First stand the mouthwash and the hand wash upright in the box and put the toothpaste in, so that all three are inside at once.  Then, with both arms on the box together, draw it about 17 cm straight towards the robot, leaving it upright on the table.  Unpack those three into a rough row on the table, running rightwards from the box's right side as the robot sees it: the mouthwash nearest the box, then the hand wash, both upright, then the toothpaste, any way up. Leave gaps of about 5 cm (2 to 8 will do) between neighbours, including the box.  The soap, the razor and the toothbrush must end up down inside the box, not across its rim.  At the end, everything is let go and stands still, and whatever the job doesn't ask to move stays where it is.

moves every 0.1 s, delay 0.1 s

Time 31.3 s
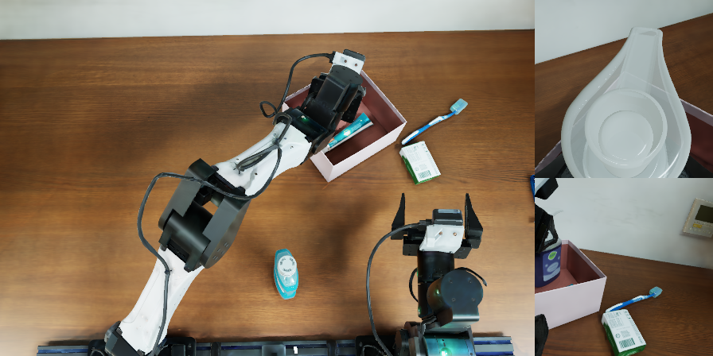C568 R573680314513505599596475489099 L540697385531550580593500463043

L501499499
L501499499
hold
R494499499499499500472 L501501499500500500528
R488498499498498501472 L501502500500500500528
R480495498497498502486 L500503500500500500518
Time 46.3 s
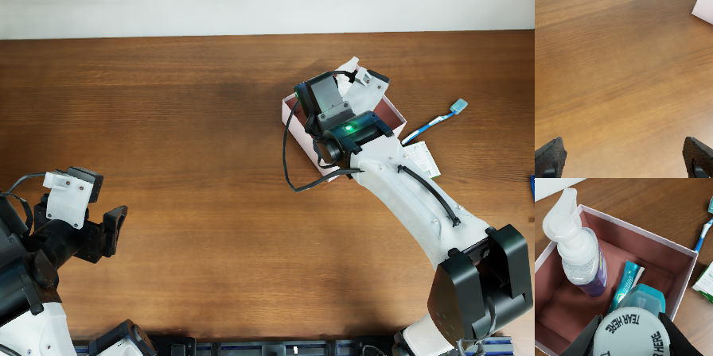C568 R543682355535568564588501452032 L435666307522567571595502469070

R502523493497500498490
R502523493497500498490
R501524493497500498490
R501524493496500499490
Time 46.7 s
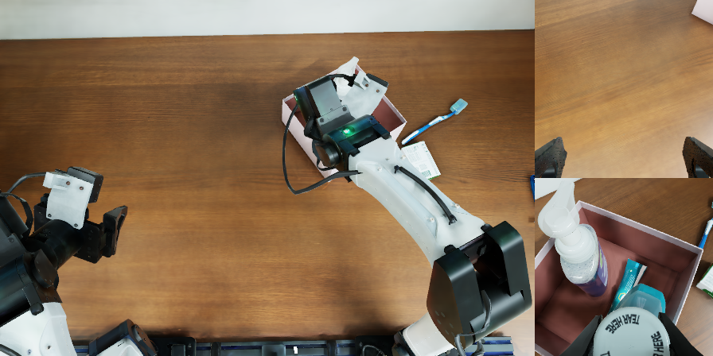C568 R543685356535568565587502451032 L435666307522567571595502469070

R501523493496500499490
R501520493496500499490
R501518493496499499490
R501517493496499498490
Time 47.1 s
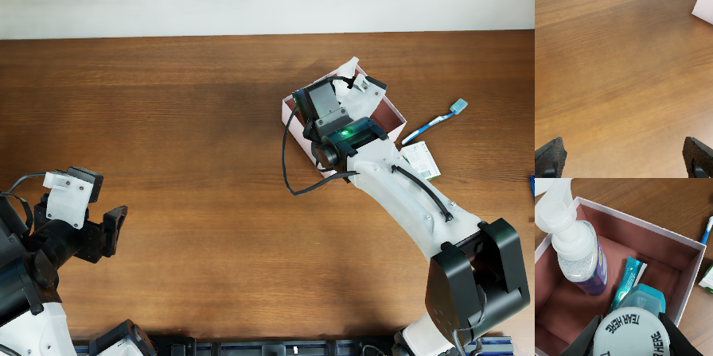C568 R543686356535568564587502451032 L435666307522567571595502469070

R501517493496499498490
R501517492496499498490
R501514493497499499490
R500508496
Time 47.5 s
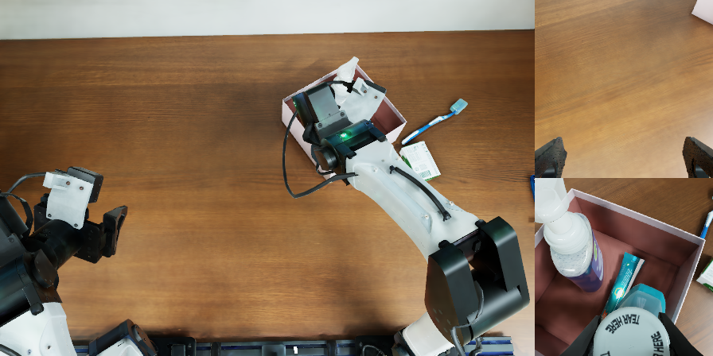C568 R543689354535569563587501451032 L435666307522567571595502469070

R499503499
hold
hold
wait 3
R501502500500500499529 L508500508500500500471
